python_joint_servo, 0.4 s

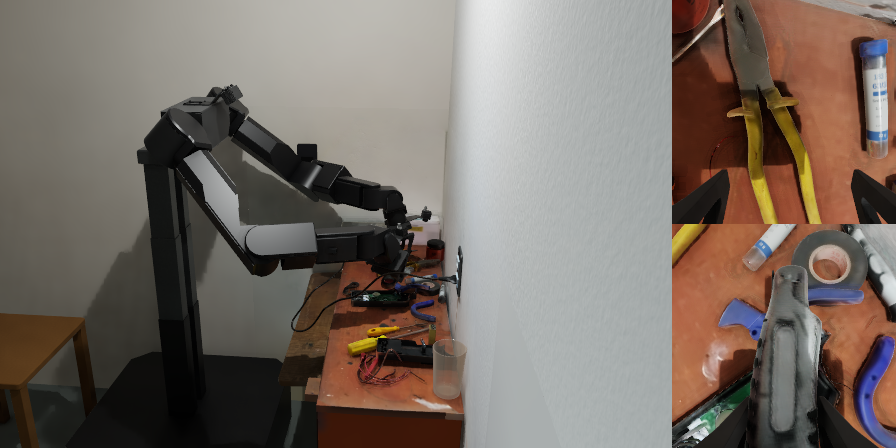R joints -47 24 43 -60 -43 41 56, 562 -139 80, 27 47 -84, 86 -50 0, 36. L joints 52 -4 -53 56 46 51 -74, 586 72 73, 25 -2 -97, 20 -98 7, 72. Camera 560 -1706 802, -10 93 -34, 99 10 0
right.servo_j([-0.815, 0.426, 0.743, -1.039, -0.757, 0.715, 0.972])
right.gripper.move(0.036)
left.servo_j([0.910, -0.077, -0.928, 0.983, 0.799, 0.883, -1.289])
left.gripper.move(0.072)

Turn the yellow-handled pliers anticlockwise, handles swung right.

right.gripper.move(0.000)
left.servo_j([0.910, -0.074, -0.933, 0.962, 0.804, 0.884, -1.289])
left.gripper.move(0.073)
